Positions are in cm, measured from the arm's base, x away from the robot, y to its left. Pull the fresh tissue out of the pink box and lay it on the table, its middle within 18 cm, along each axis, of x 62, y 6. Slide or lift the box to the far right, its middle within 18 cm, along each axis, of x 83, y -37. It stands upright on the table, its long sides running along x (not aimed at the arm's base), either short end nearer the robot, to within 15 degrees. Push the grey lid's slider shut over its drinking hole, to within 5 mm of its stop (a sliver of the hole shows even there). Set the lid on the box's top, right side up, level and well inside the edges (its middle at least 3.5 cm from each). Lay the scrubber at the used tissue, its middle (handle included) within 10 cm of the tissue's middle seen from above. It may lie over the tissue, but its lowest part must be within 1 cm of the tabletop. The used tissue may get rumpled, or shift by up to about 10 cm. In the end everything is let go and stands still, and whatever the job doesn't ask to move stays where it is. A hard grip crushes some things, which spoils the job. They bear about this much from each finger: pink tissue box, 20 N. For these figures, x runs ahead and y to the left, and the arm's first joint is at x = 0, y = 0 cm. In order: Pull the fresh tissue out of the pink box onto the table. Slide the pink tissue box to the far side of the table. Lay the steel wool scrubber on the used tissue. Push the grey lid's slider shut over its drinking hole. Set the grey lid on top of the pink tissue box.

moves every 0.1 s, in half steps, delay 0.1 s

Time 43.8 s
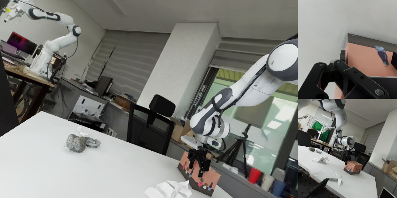C496 R592551453521597509462500592077e584427345

R536500460
R549496450
R560492453
R571490459
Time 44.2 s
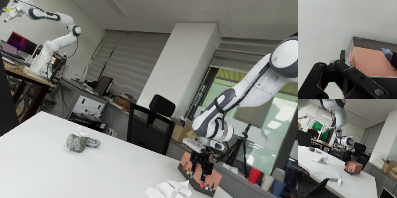C496 R596552449521597509463499593077e585425344

R566488470
R558490477
R538490485
R523492492
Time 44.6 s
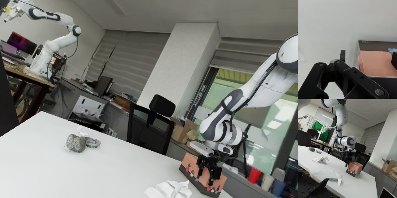C496 R604552445521597509464499593077e587421343

R514492497
R511492500
R510492502
R510492502
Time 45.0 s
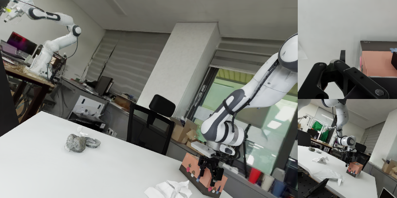C496 R605552444521597509464499593077e588420343

R510494502
R507496502
R503498500
hold
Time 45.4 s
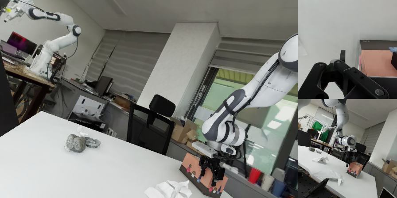C496 R606551444521597509462500593077e588420343

R497500497
R496502499
R497502497
hold
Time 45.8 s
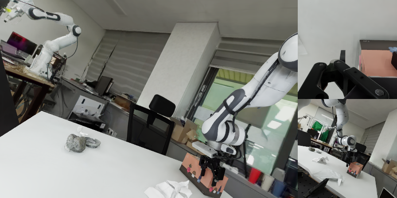C496 R606551444522597509462500592077e587420342

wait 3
R483490494
R466480488
R431444475500496503500
R402412462497494503500
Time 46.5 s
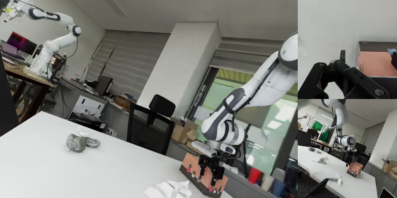C496 R604550444522597510461500592077e587419341

R379388450497490503500
R369376443497488503500
R361396437496480501500
R361420434496472501500
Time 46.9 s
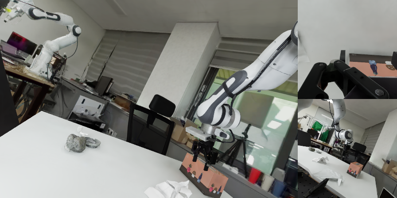C496 R585536439518598510455499589077e583411332

R354456432496466501500
R347484434496460501500
R340500435494456500500
R336506439494454500500
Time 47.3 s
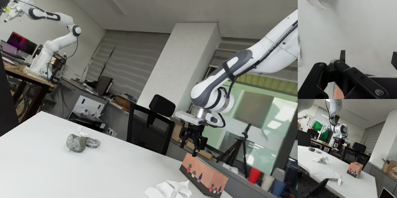C496 R560528429513599511441499580077e580405324

R334506443496454501505
R334504449496454501505
R332500456497454503505
R331502460497454500500
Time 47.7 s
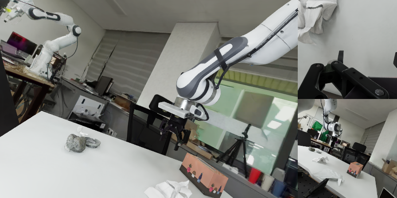C496 R534530418507599510424499565082e575405320

R327508465497454500500
R322514466497454500500
R319518469497452500500
R318522470496454501500
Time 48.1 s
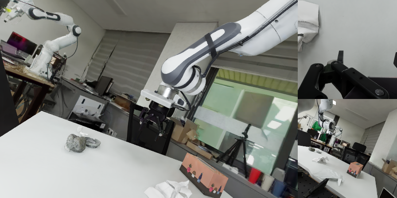C496 R507528408502600509411498546083e570408318

R317522471496454501500
R314522471497454503500
R319524474497456503505
R325524474497458503505
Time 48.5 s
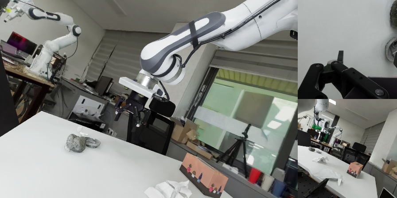C496 R481529399498600507403496523083e562416319

R350524483497466503500
R370522492497470503500
R405522505499480501500
R430520512500486500500
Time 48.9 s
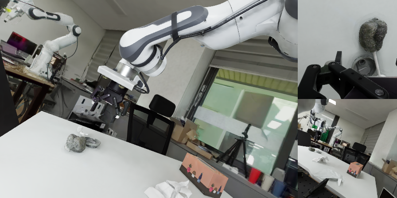C496 R460530392495600505400494505088e554426320

R457516519500492500500
R474514519
R484512518
R490510515
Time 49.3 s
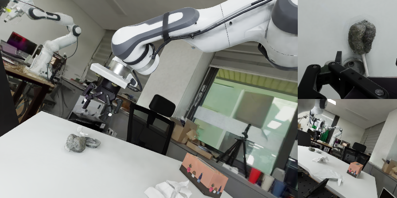C496 R454531392494600504400494501088e551432321

R494510514
R494512514
R494510514
R496506513
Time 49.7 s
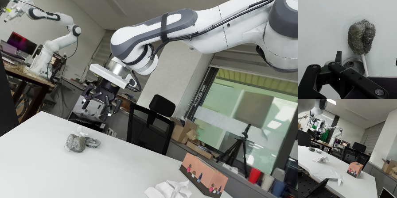C496 R454532392494600504400494501088e551433321

R496502510
R499496504
R499494501
R501496499
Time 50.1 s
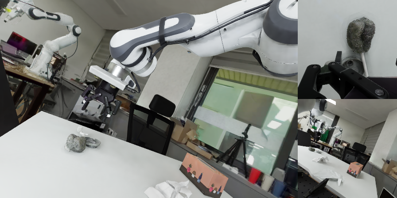C496 R453533394494600504400494501088e550436323

R503498497
R503500497
R503500497
R503500497
R503500497
R503500497
R503500497
R503500497
R503500497
R503500497
R503500497
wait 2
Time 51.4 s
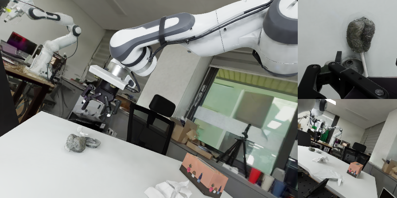C496 R453533394494600504400494500088e550436323

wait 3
R499516501
R494538503501498501500
R490574504
R483604508504496504500
R481626512504496504500
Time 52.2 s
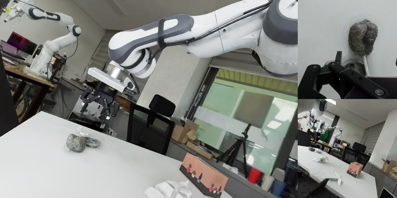C496 R454537393495600503400495500088e550437323

R481636512504498504500
R483620514504498504500
R480598517503498506500
R477568519503498506500
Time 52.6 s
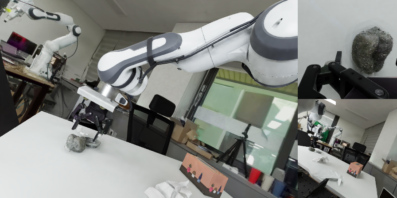C496 R455555392496600504400496500088e548445324

R474550519504498507500
R474530519504498507500
R477520519503498506500
R480514517503498506460
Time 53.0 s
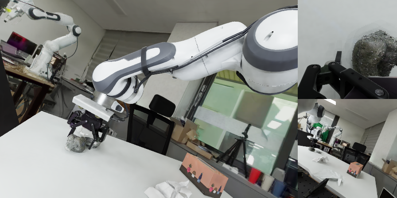C496 R454561392495600504400495500088e547450325

R480510517503498506460
R481512515501498504460
R483512514501498504460
R484512512501498504460
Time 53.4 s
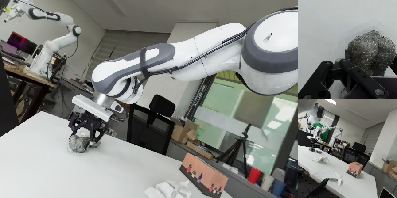C496 R453561393495600505400495500062e547451325

R488510511501498504460
R491508508500498503460
R496508507500498503460
R497508506
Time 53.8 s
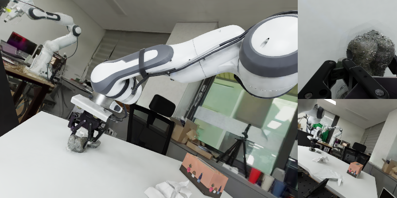C496 R452561394494600505400494500058e547453325

R499508504
R499508504
R499508504
R499508504
R499508504
R499508504
R499508504
R499508504
R499508504
R499508504
R499508504
R499490504
R499470504
R504424504
R510376502
R548346495499512501490
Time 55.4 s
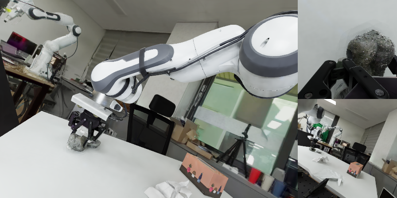C496 R451559395492600506400493500058e547451325

R591336482496526499490
R642350466493542496460
R676366452493552496460
R699392441493558498460
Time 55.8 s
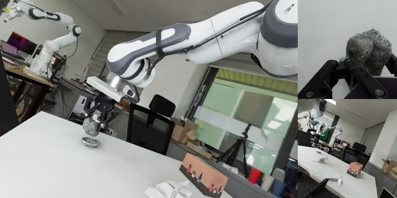C496 R458539397493599509401492511054e551434322

R709410434494562500460
R716432427494566503490
R718446426496568504490
R716462424497570506490
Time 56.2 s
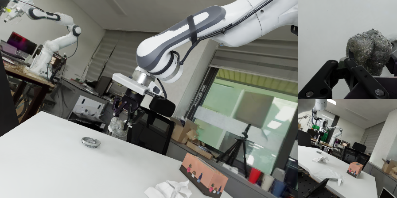C496 R484528395498600509408494539054e563412315

R716472424497572506490
R713478424497572506490
R711480427498572507490
R708478430500570506490
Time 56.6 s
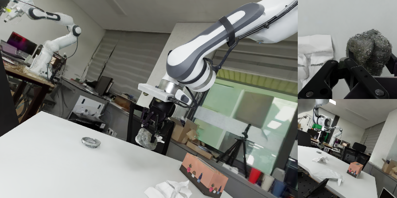C496 R513527390501600509427494568054e576398307

R703478431500570506490
R699480430501568507490
R694484430501568507490
R686496431500566508490
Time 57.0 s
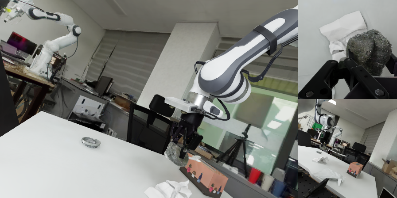C496 R543526386505599509455494589054e590390302

R681508434501562510490
R672532439501550510490
R664552442501538510490
R648574446503530509490
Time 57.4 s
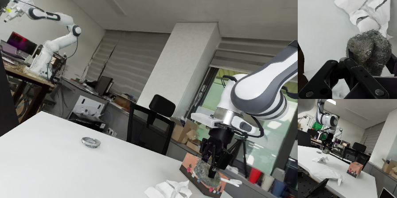C496 R571530381507599508483494598054e602387299

R635590450501526507490
R595600461501516504490
R561608471500508503490
R530598485
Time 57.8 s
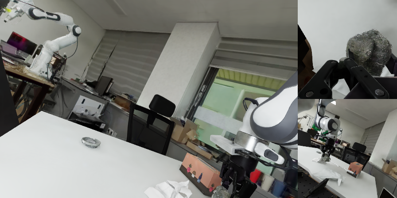C496 R589542376505600507496493600054e603388303

R513590490
R509572494
R507554502
R507536504
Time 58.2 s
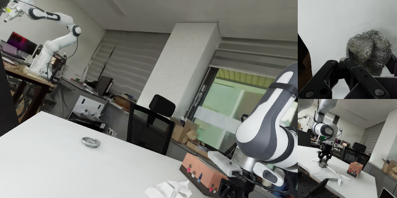C496 R591555373506600507496493600054e593394313

R506524506
R504512504
R503504503
R504498501503502503531
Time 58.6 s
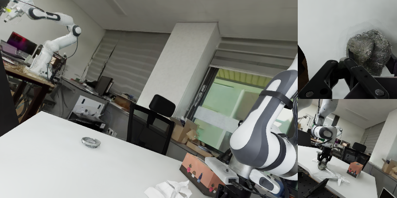C496 R592560374506600507495494600054e591397319

R503496500503502503531
R504494499503502503531
R506496497501500501524
R504496496501500501514
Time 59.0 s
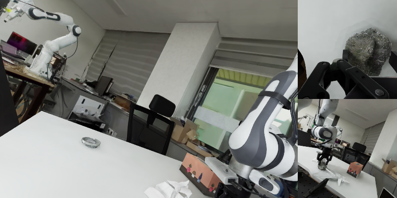C496 R592560375506600508496493600076e592397319

R503496494500500500505
R502496493
R502496493
R500496494
